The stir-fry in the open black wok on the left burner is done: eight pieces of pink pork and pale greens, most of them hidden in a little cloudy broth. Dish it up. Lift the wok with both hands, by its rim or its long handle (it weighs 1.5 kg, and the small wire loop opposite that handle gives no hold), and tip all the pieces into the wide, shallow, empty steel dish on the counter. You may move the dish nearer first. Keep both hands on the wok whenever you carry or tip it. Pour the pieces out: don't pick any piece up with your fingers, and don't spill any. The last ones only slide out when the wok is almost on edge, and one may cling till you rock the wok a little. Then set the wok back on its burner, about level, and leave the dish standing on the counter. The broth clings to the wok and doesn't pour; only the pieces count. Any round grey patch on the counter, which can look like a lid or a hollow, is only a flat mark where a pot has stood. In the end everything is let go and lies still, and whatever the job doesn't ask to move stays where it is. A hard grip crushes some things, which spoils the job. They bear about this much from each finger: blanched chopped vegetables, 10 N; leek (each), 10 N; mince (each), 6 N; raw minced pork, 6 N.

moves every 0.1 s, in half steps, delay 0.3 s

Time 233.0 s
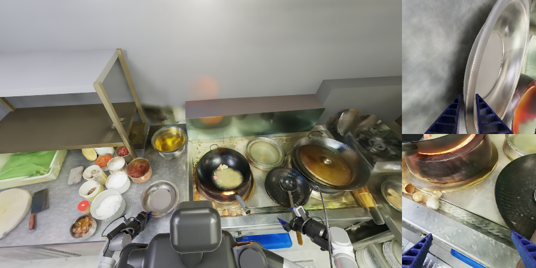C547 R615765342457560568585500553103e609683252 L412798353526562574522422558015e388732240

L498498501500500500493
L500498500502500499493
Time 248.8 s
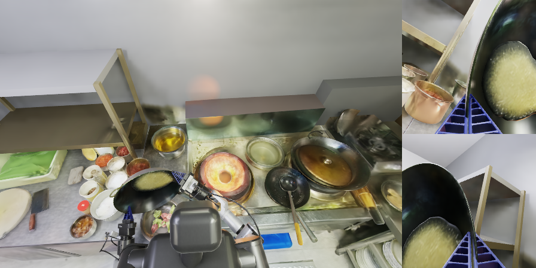C547 R454714381424443531553474581005e555751307 L389754348490457590586450486004e418746233

R466540574462500480495 L491518518460498481497
R464550581457500476495 L491520518455498478497e464452462
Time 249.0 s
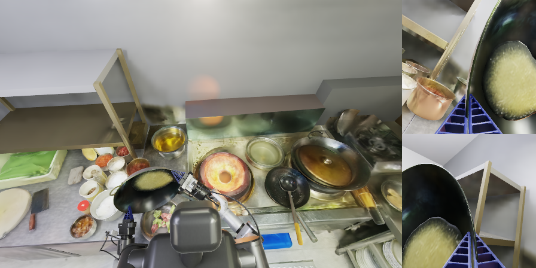C547 R452716384423447534552478582005e555750309 L389755349489462592584448489004e418745232

R468560576456500475495 L494520512455500478497e456450468
R473564570457502476495 L500522507455502478497
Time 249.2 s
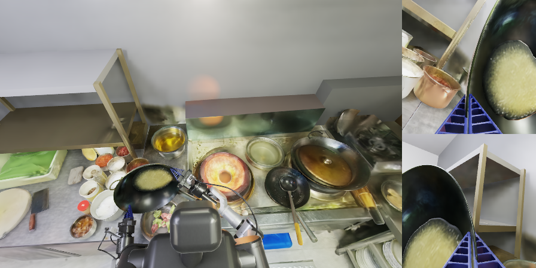C547 R449719391420456541551486585005e555747314 L387758351487476596581442496004e416742228

R481572560458502475495 L502520503456502479497
R489572554458502475495 L507514503457502481497
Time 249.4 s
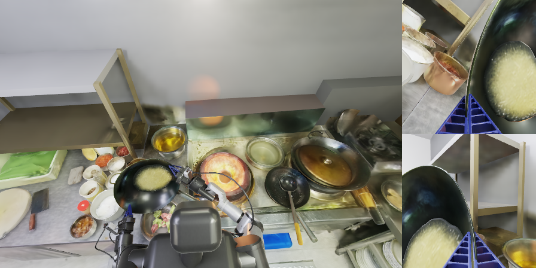C547 R445725399417470547550498587005e556742321 L386761353485494599576435508003e412737224

R529564546464506479495 L529504514463506485497
R562554540471512483495 L547494526468512488497
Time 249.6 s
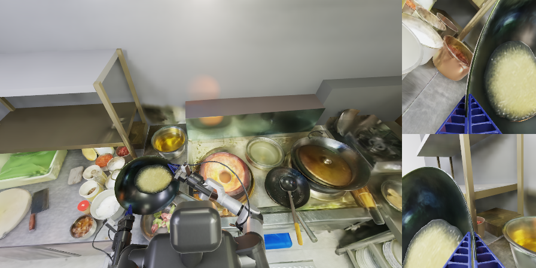C547 R442731405415484551550509586005e556735328 L386765354485512598570431519003e408733223

R607538531478520489495 L572484545477520494497
R638526523483524493495 L589476555482524498497
